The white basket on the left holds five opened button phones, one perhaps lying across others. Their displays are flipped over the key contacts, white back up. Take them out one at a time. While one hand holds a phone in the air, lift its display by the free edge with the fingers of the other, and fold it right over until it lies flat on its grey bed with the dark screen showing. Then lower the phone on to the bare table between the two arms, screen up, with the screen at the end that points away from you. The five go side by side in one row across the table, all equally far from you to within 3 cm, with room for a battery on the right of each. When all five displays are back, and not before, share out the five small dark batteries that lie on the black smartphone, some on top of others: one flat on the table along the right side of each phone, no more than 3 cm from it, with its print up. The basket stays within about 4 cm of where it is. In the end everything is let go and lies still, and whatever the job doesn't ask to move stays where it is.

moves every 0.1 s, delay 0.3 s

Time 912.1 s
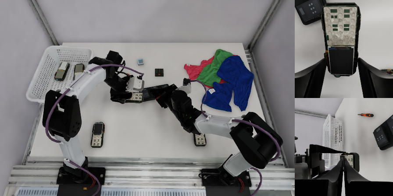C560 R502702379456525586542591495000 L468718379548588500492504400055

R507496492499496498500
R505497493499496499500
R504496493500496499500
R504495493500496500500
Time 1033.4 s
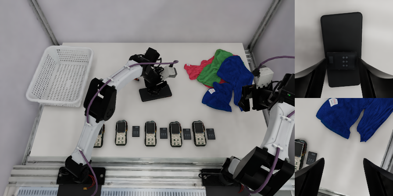C560 R598697362480572567596501527069 L504730400551586509519499402053

L441497441501507500490
L443500441502508499490
L444504440502509498490
L444507438501509497490
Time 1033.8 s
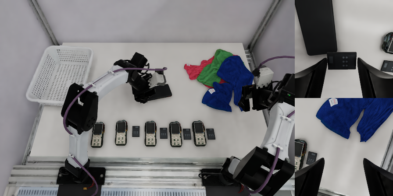C560 R598697362480572567596501527069 L486724379548587505515497401053

L445509438500509497490
L447512438499510497490
L454516443498510498490
L460519446496509499490
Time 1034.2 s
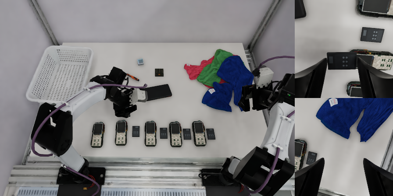C560 R598697362480572567596501527069 L467723360550587505510500401053

L475524461495508499490
L488527473494507499490
L497525483493506499490
L501522489494504499490
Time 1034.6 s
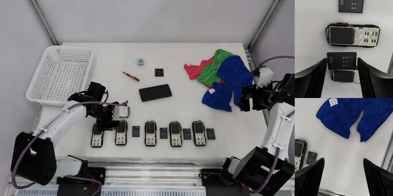C560 R598697362480572567596501527069 L453725346551586506506504400053

L502517493494502499490
L501515493494502499490
L501513492494501499490
L500512491493501499490
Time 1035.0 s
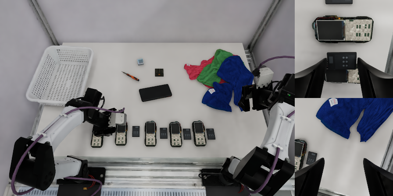C560 R598697362480572567596501527069 L452729344552585504502504400053

L500512490493501500490
L500511490493501500490
L500511490493501500490
L500507492495501500490
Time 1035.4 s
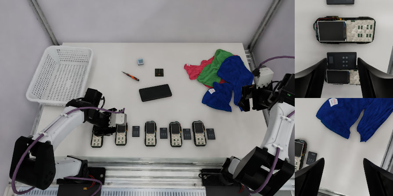C560 R598697362480572567596501527069 L453730344552585504502504400053

L500503495
L500500498
hold
hold
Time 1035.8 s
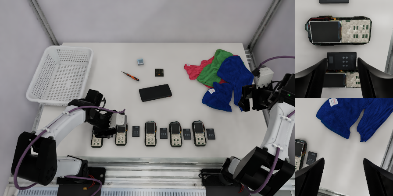C560 R598697362480572567596501527069 L453732342552585499501499400053

hold
L499502500
L499503500
L499507500
L499510500
L500509500
L500508503
L501507505
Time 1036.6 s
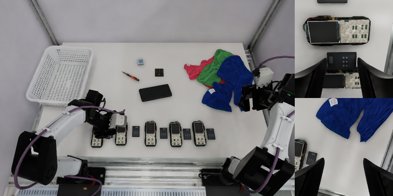C560 R598697362480572567596501527069 L452734341552585498501497400053

L501506505
L501508504
L501508504
L501507504
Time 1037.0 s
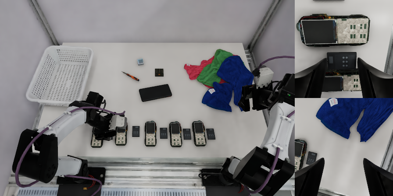C560 R598697362480572567596501527069 L452736341552585497501496400053

L501504505
L501502505
L501501505
L500501504
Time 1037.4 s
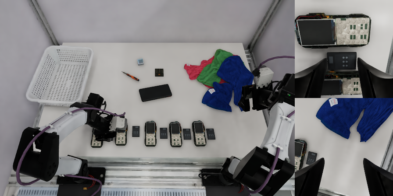C560 R598697362480572567596501527069 L452738340552585497501496400053

L500501504
L500501503
hold
hold
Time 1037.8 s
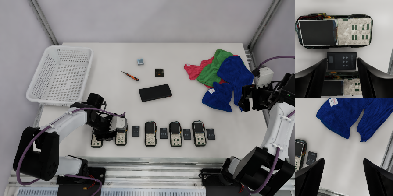C560 R598697362480572567596501527069 L452738341552585498501497400053

hold
hold
hold
L500501499
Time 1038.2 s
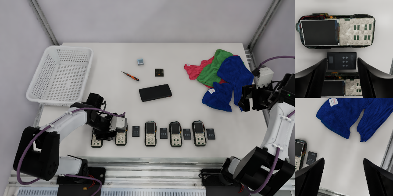C560 R598697362480572567596501527069 L452738342552585499501498400053

L500503499
L500503500
L500503500
L501501501500500500518
L501500501501500500518
L500499501501500500516
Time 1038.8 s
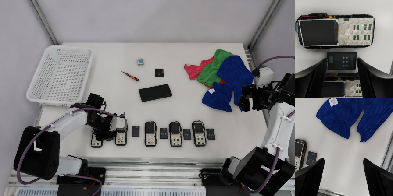C560 R598697362480572567596501527069 L452739341552585498501498400053

hold
L500492500
L500485500
L499466500
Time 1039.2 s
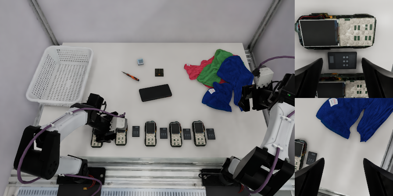C560 R598697362480572567596501527069 L452739342552585499501498400070

L499448502501499500500
L485437510504485498500
L468437511504471497500
L449446509503456496500
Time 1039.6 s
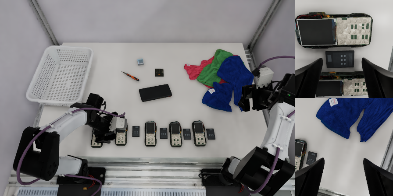C560 R598697362480572567596501527069 L452735341552585498501497400070

L441451508501448495500
L441455511503446493500
L442457513504445492500
L443459515506446491500
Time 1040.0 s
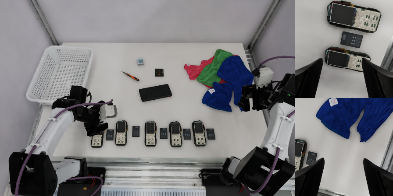C560 R598697362480572567596501527069 L439718346551583523535505406070

L443459516508446490500
L439459519511445490500
L435458523515443490500
L443461523516450493500
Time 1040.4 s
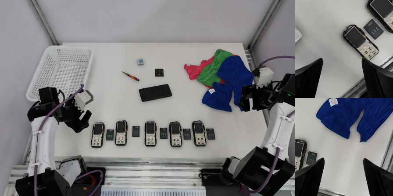C560 R598697362480572567596501527069 L420709348535579551580503440070

L451464522515458495500
L467470518512473499500
L477476514509483501500
L484479510507489503500
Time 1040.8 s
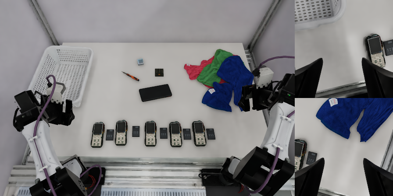C560 R598697362480572567596501527069 L405703351512571569599497485070

L487481508506493504500
L487482507506494505500
L488482507505495505500
L489483506505496505500
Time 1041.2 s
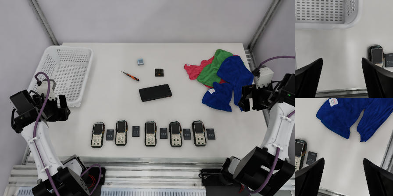C560 R598697362480572567596501527069 L402702352507569572600495496070

L492486504504497504500
L496493502502498502500
hold
hold
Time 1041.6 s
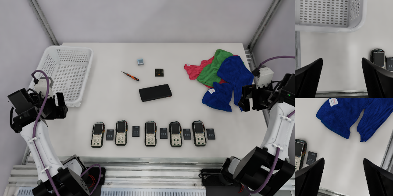C560 R598697362480572567596501527069 L399698354501566575600499499070

hold
hold
hold
hold
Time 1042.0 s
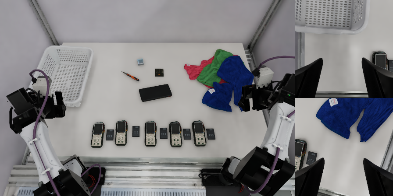C560 R598697362480572567596501527069 L399697354500565576600500501070

hold
L501502500
hold
L501502500
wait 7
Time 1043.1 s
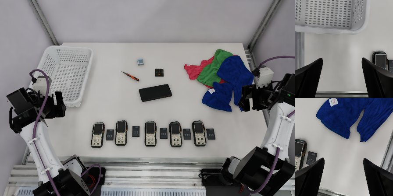C560 R598697362480572567596501527069 L399697354500566575600499501070

hold
hold
hold
hold
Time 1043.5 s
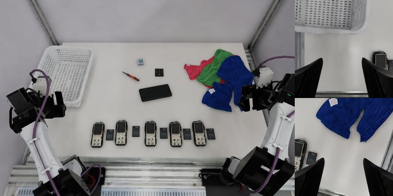C560 R598697362480572567596501527069 L399697354500566575600499501070

hold
hold
hold
hold
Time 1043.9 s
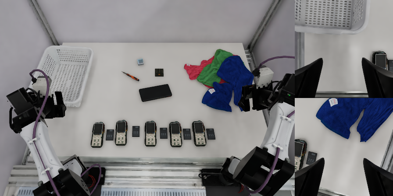C560 R598697362480572567596501527069 L399697354500566575600499501070

done
